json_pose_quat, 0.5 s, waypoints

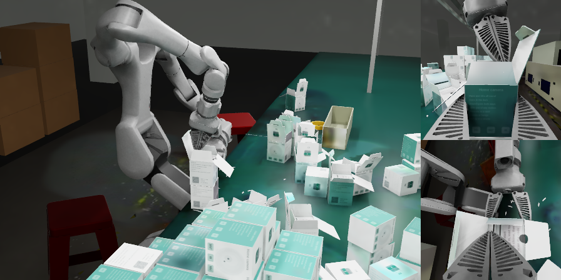R 310 -145 229, -32 28 -91, 94 19 -28, 0. L 333 -122 156, 10 -99 -7, -99 -11 0, 100. Camera 909 -1670 861, -32 88 -34, 94 34 0
{"right": {"position": [0.310, -0.145, 0.229], "rotation": [0.218, -0.638, -0.738, -0.001], "gripper": 0.000}, "left": {"position": [0.333, -0.122, 0.156], "rotation": [0.456, 0.543, -0.489, 0.507], "gripper": 0.100}}

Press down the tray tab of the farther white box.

{"right": {"position": [0.320, -0.144, 0.219], "rotation": [0.214, -0.636, -0.741, 0.000]}, "left": {"position": [0.333, -0.122, 0.157], "rotation": [0.457, 0.543, -0.488, 0.508], "gripper": 0.097}}
